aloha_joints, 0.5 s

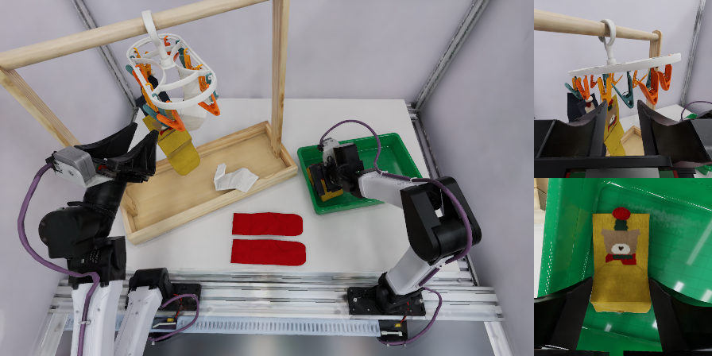R joints 19 99 49 -1 -4 -6, 368 -172 26, 58 26 -77, 43 -90 1, 76. L joints 6 27 40 18 24 -14, 224 255 453, 81 -32 49, -37 -93 0, 39. Camera -121 8 864, 51 2 -86, 2 -100 -1
[0.097, 0.477, 0.704, 0.322, 0.425, -0.238, 0.45, 0.325, 1.725, 0.848, -0.021, -0.062, -0.097, 0.88]

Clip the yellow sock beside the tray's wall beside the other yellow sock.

[0.097, 0.477, 0.704, 0.322, 0.425, -0.238, 0.45, 0.268, 1.711, 0.834, -0.019, -0.048, -0.077, 0.84]
